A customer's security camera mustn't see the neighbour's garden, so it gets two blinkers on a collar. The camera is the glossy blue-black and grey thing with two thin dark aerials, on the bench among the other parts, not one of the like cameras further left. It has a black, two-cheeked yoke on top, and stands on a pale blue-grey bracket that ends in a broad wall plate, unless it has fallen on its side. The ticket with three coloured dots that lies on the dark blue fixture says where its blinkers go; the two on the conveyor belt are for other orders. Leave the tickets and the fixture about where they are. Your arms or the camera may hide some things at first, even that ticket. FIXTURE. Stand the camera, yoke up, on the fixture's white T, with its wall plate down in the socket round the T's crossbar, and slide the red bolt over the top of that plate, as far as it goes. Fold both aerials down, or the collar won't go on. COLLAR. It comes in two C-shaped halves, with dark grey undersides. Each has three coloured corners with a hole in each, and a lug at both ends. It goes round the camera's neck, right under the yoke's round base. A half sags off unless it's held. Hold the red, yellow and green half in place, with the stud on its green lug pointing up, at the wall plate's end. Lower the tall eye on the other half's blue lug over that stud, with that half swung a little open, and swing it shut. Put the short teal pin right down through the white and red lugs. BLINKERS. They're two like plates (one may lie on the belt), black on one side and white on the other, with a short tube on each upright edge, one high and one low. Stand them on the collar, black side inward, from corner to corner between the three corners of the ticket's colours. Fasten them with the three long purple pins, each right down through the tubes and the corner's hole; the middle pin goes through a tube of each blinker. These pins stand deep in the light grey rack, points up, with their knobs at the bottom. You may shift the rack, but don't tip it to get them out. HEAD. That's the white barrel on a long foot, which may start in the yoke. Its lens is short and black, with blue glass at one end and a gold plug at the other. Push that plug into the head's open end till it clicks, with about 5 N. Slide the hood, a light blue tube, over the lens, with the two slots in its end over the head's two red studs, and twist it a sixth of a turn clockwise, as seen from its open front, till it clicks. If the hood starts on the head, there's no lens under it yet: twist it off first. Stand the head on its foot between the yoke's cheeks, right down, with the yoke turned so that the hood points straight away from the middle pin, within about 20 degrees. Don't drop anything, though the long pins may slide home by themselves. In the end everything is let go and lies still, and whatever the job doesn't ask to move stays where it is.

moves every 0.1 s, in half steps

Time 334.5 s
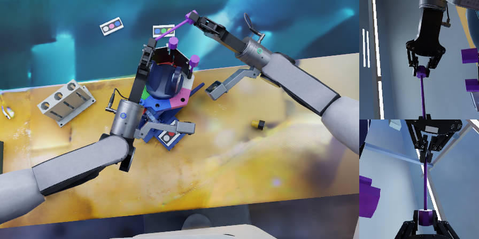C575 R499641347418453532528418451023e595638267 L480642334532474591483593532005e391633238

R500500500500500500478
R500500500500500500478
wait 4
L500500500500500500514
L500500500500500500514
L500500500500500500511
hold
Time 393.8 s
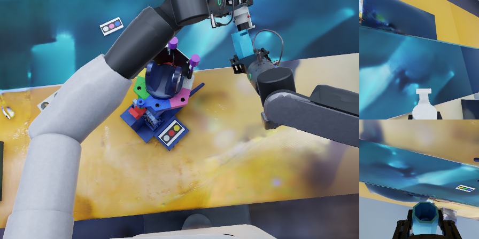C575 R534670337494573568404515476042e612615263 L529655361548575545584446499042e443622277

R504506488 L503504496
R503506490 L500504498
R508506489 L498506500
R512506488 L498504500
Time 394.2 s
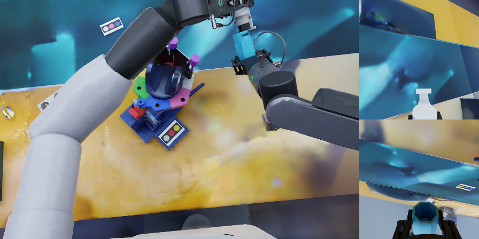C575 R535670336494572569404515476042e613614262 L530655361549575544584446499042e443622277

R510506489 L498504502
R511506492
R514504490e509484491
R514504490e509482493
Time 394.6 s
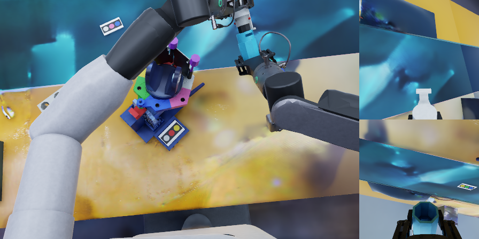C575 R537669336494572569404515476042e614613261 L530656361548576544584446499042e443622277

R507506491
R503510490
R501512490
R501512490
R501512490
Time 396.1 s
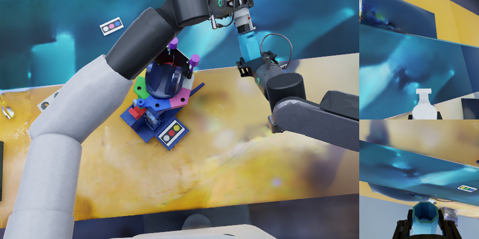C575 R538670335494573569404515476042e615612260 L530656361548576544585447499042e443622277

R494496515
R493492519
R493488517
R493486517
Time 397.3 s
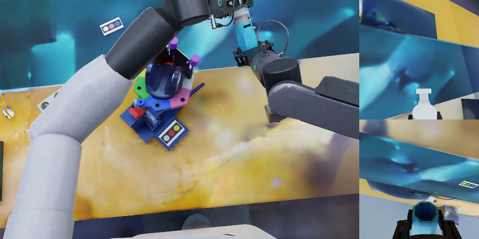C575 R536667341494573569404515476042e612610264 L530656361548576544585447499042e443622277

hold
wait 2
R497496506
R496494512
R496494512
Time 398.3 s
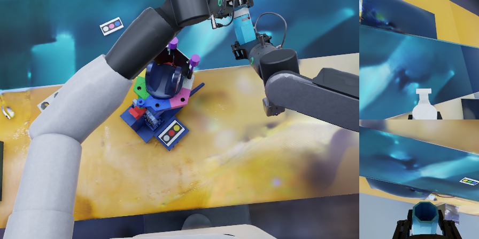C575 R535665344494572569404515476042e611610266 L530656361548576544584447499042e443622277

R499498504
hold
hold
R500500500496492514490
R498500500492486527490
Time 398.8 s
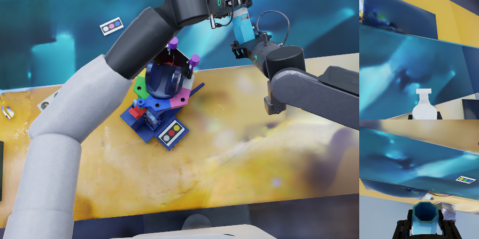C575 R534665345486573567404508472042e613609264 L529656361548576544585447500042e443622277

R504498499490484531490 L505498497
R504500499490484529490 L505498497
R504500499490486529490 L504498499
R502500498490484531490
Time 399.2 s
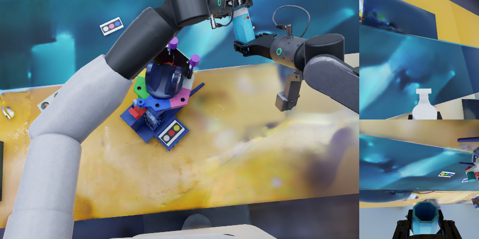C575 R534665345462572558410484460042e619608255 L529656361548576544585447499042e443622277

R502500498490484531490
R502500498488484531490
R502498500488484531490
R500500500490486531490
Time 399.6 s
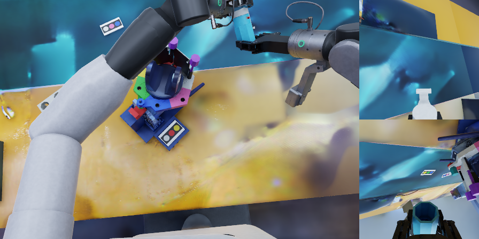C575 R534665344440565546421462452042e621608252 L529656361548576544585447499042e443622277

R500500500490486531490
R500500500490484531490
R500500500490484529490
R498502500488484531490
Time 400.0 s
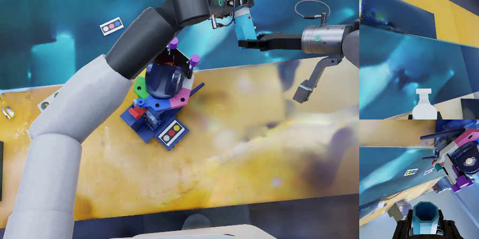C575 R534665344422553533438442447042e620610253 L530656361549576544584446499042e443622277

R498502502488484531490
R496502501490484531490 L496502499
R498502502493490517490
R498504502
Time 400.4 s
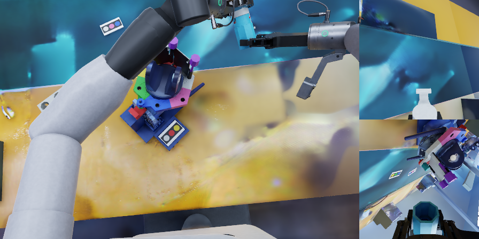C575 R533665344412541523454430445042e617612258 L530656361548576544585447499042e443622277

hold
hold
hold
L500500500500500500514
L500500500500500500514
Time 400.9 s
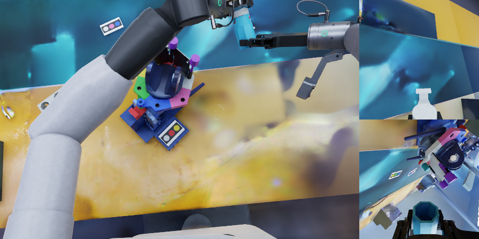C575 R533665344412541522454430446042e617612258 L530656361548576544584446499047e443622277

L500500500500500500512
L495502503
L495502503
L497502504
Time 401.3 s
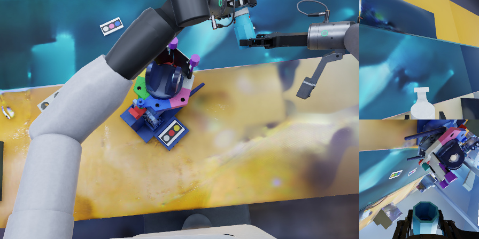C575 R533665344412541523454430446042e617612258 L530656361549576544584446499054e443622277

hold
hold
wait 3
R509514507 L486476488
R518528517 L471454476
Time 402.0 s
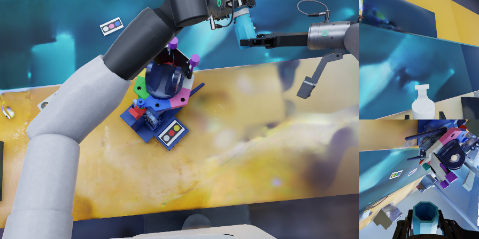C575 R534665344411541522454430445042e616613258 L529655360548576543585447499054e442622277

R514524514 L464440499
R505510505 L464438525
L474454527
R472474482495506509490 L472454553
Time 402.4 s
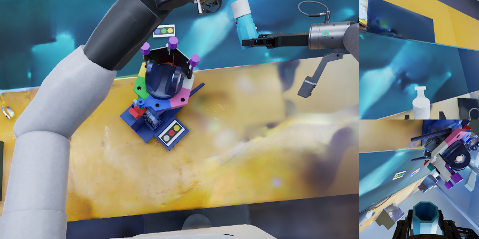C575 R535667346411540523454429447042e616613259 L522644363549576544585447499054e439617278

R447446464487512520490 L466448580
R440444453487510520490 L475458559e531462510
R451456459488508514490 L491480519e514494502
R453458461490508515490 L505498497
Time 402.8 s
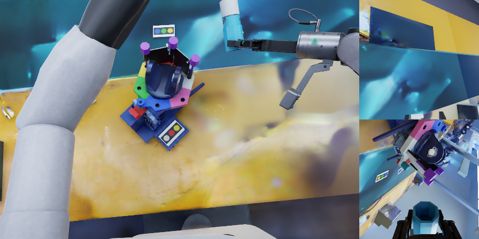C575 R524658339409532527459419457042e619612254 L519637371548576544585447499054e444611280

R471472478495504509490
R469480473492504511490
R458472470490510515490
R445468458490508517490
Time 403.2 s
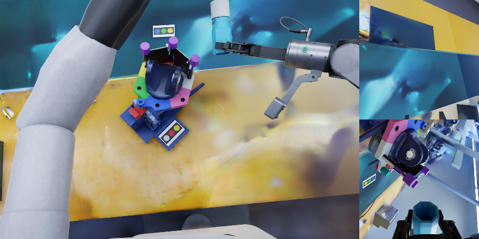C575 R515651333408524531466412466042e621612251 L519637371548576544584446499054e444611280

R467480473494504511490
R467486473492506511490
R454482469488510516490
R442482455487508518490
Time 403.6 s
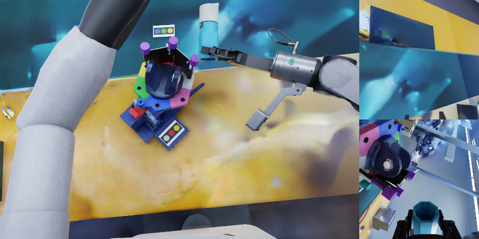C575 R507647327408516535474407474042e621613249 L519637371548576544584446499054e444611280

R442490455487508518490
R438496451485508518490
R442500453486508516490
R442506453487508518490
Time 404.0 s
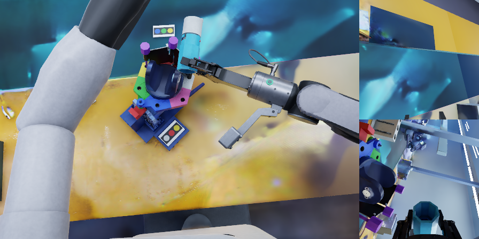C575 R495646319409508541485402484042e620617250 L519637371548576544584446499054e444611280

R440512455487510520490
R440514453485508518490
R440518453485508518490e472558510
R442524453487508518490e466568509
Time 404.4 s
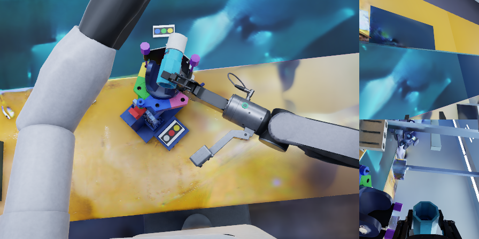C575 R484649312412500548497400494042e615625253 L519637371548576544584446499054e444611280

R440530453485508520490
R462518470490504513490
R476530484493502507490
R482538499495504507490
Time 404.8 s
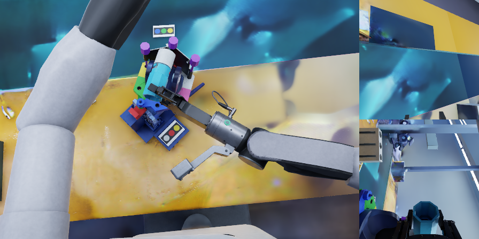C575 R477654307414495551506400500042e609635255 L519637371548576544584446499054e444611280

R480544497495504507490
R486528498497504504490
R495524503
R501520508
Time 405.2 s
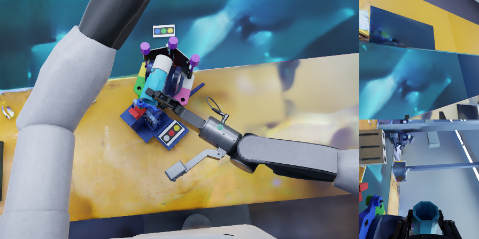C575 R475659307415494553508400502042e606639255 L519637371548576544584446499054e444611280

R503522510
R499516508
R499514506
R501512506
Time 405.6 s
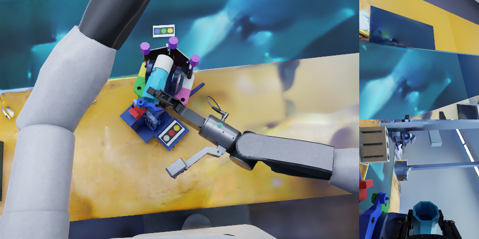C575 R475663309415494553508400502042e605640255 L519637371548576544584446499054e444611280

R501514506
R501514506
R500508502
hold
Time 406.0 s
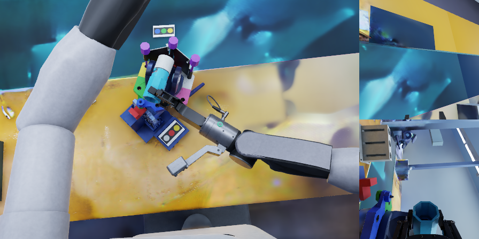C575 R475665310416495553508400502042e604641255 L519637371548576544584446499054e444611280

hold
hold
R500510500
R500520500
R500518500
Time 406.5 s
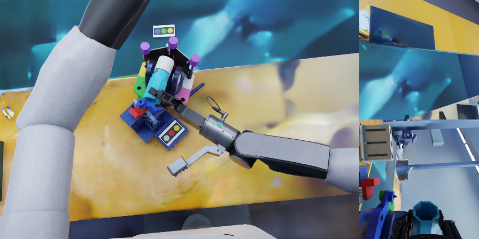C575 R475667310416494553508400502042e604642255 L519637371548576544584446499054e444611280

R498514498
R498514500
R498516500
R500512500
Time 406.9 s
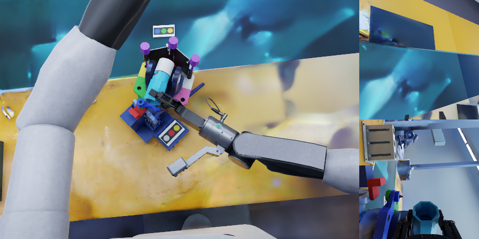C575 R475670310416494553508400502042e603643255 L519637371548576544584446499054e444611280

R498512498
R498514498
R498510498
hold
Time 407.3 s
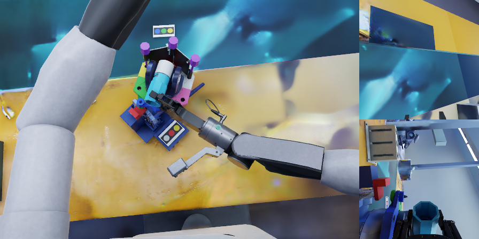C575 R475672310416494553508400502042e602643255 L519637371548576544584446499054e444611280

hold
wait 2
R500500500500498500514
R500500500500498500508
R502500502500500500506
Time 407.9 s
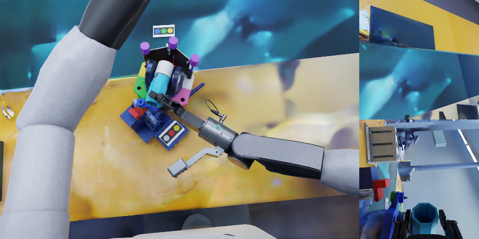C575 R474672310415494552508400502049e602643255 L519637371548576544584446499054e444611280

hold
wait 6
R518500490
R533502479
R543506470
